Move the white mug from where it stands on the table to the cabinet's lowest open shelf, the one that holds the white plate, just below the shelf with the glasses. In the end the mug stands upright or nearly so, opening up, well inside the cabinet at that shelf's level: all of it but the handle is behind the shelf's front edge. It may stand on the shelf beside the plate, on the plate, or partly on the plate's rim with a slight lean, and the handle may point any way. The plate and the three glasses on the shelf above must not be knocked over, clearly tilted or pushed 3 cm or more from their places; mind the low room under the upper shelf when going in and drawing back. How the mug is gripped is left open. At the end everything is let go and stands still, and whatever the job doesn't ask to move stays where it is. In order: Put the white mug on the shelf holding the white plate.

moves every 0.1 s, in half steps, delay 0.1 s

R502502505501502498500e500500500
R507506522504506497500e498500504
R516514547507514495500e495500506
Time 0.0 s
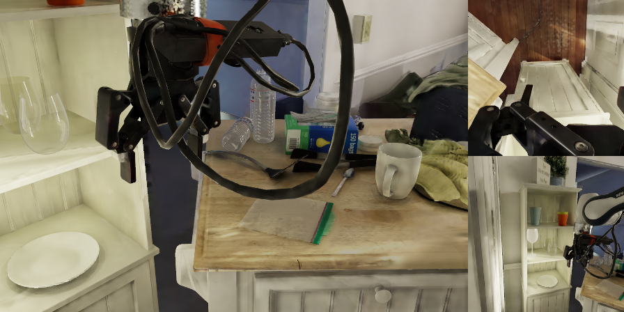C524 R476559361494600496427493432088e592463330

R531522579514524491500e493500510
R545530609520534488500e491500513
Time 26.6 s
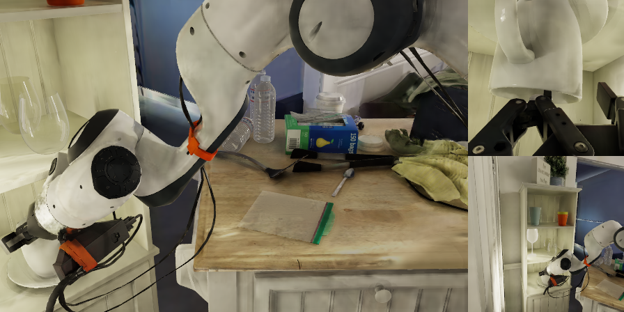C524 R399615414434560545449508414052e530515371

R504502500
hold
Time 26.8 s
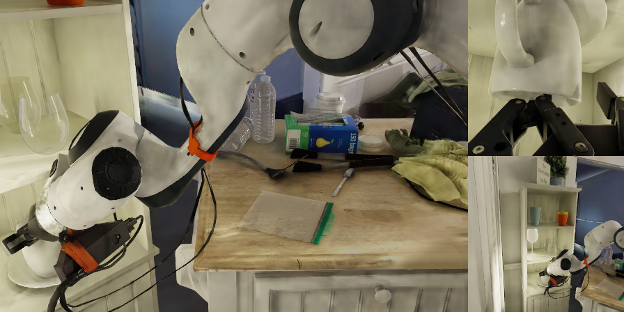C524 R400616414434560545449508414052e530515371

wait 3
R509490496
R516484490
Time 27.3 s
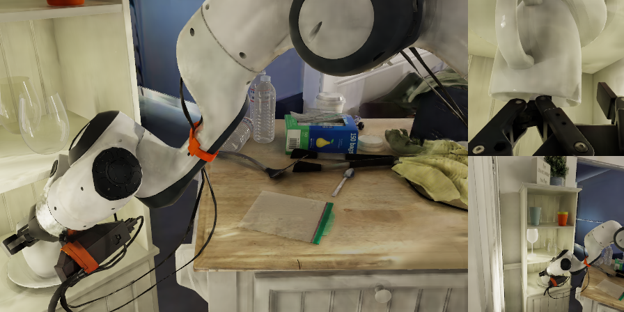C524 R400616414434560545449508414052e531515371

R534468477
R551452468
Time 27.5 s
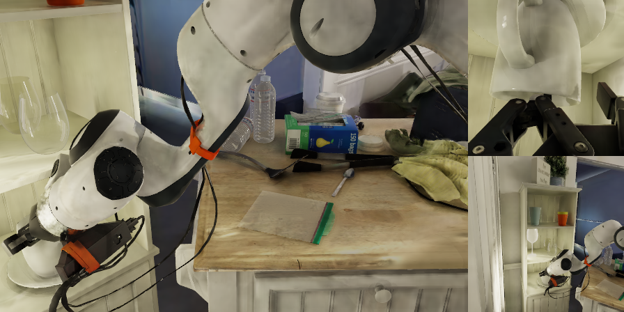C524 R401615413434560544449508414052e531513370

R571434454
R588418444
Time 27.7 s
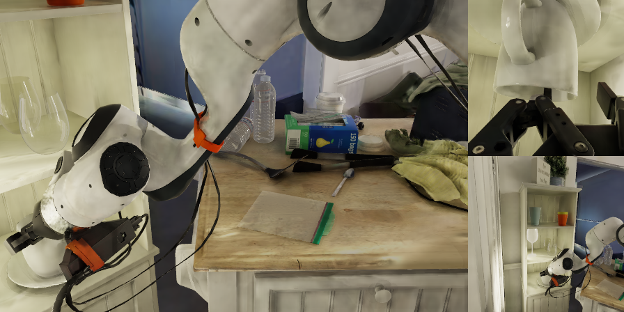C524 R403613411433560544450507414052e533509370

R601408435
R608402435
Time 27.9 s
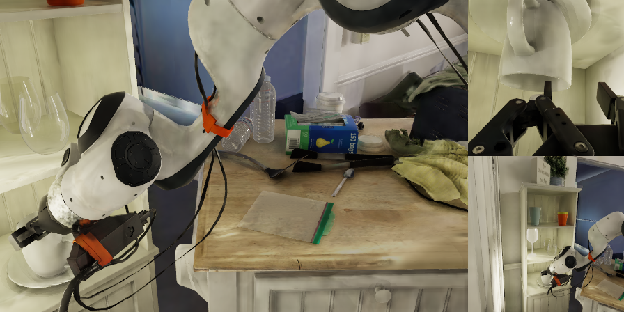C524 R408608407433561543451506413052e536502367

R606408440504504500500
R597416447506506501500
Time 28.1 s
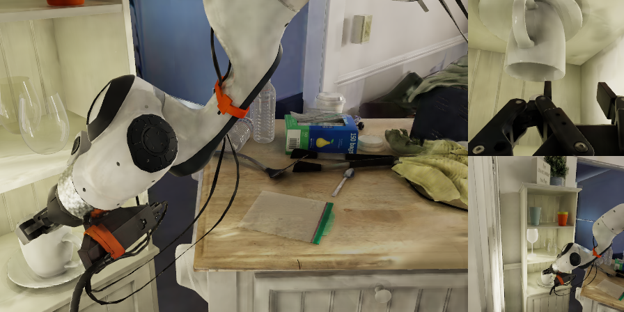C524 R417600401433562542451506413052e543491363

R571442467506506501500
R544464485506504501500
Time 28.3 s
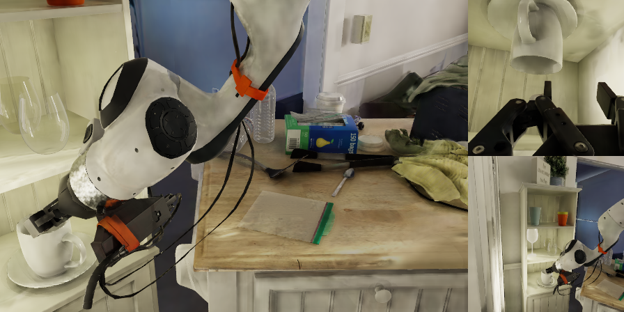C524 R421595398433562542451506413052e547486361

R521482495506504501500
R505494503506504501500
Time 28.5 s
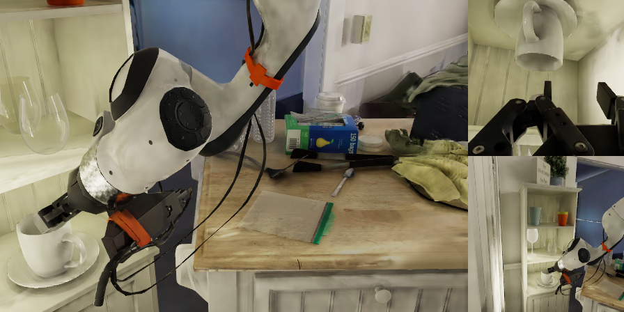C524 R425593396434562542450506413052e550483359

R495496504505504503500
R492496503505504503500
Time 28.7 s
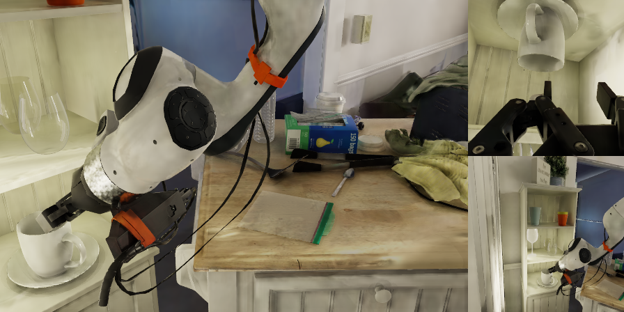C524 R427593397434561543450507414052e551482358

R491494500
R493496501
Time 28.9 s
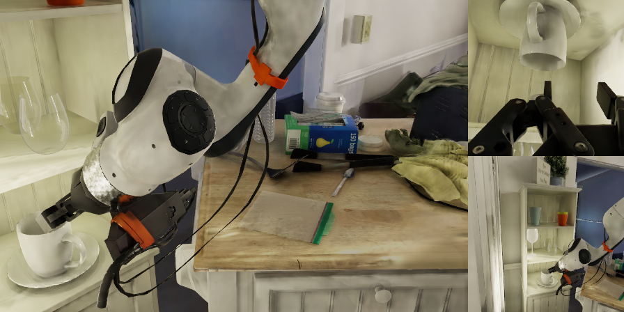C524 R426593397434560545449508414052e551482358

R497498501
hold
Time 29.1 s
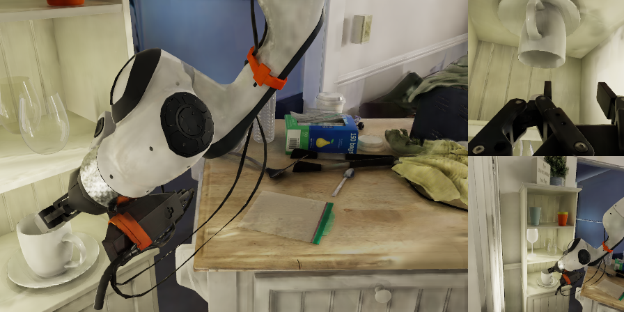C524 R426592397434560545449508414052e551482358

hold
hold
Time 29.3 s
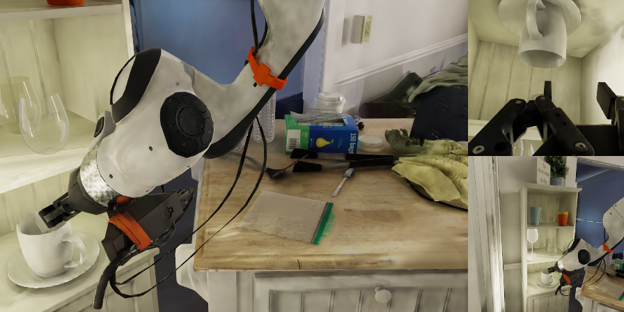C524 R426592397434560545449508415052e551482358

hold
hold
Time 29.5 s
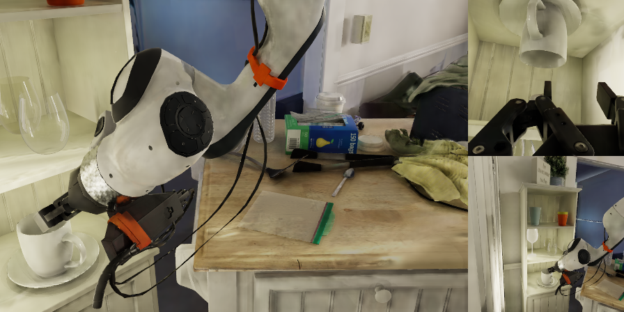C524 R426592397434560545448508415052e551482358

hold
hold
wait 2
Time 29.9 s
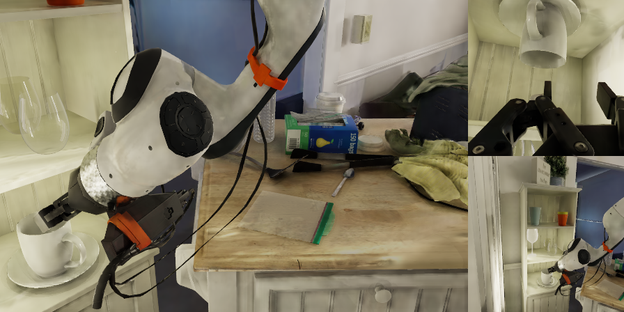C524 R426592397434560545448508415052e551482358

hold
hold
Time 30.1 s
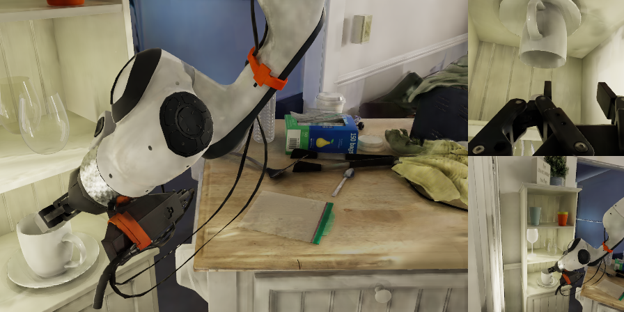C524 R426592397434560545449508415052e551482358

hold
hold
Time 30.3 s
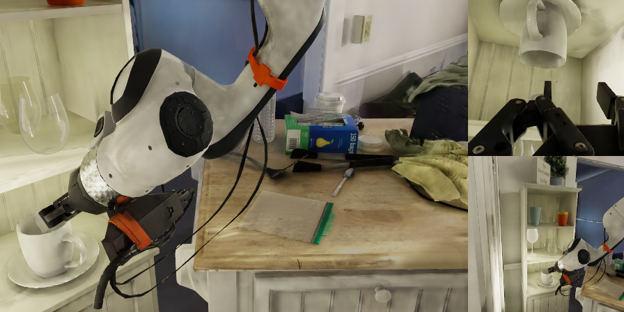C524 R426592397434560545449508415052e551482358

hold
hold
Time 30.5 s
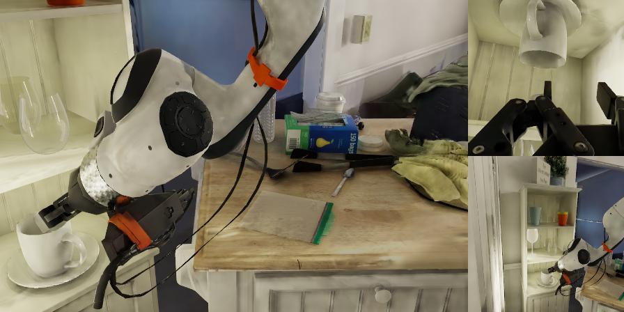C524 R426592397434560545449508415052e551482358

done
